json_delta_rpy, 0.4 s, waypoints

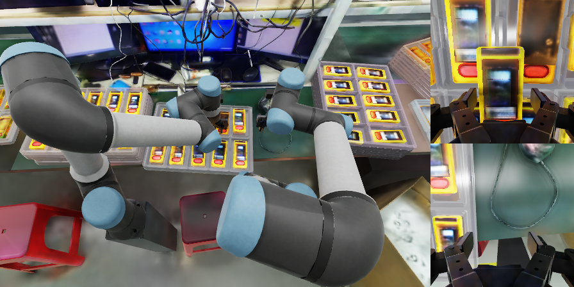R 310 -276 139, 0 0 -100, -8 -100 0, 68. L 357 -34 69, 0 -1 -100, -9 -100 1, 68. Camera -171 -40 925, 48 -1 -88, -3 -100 0

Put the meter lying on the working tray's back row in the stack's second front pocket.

{"right": {"position": {"x": -0.1, "y": -0.1, "z": 0.2}}, "left": {"position": {"x": -0.2, "y": 3.7, "z": -3.1}, "rotation": {"roll": 0.1, "pitch": 0.1, "yaw": 0.4}, "grip": 0.54}}
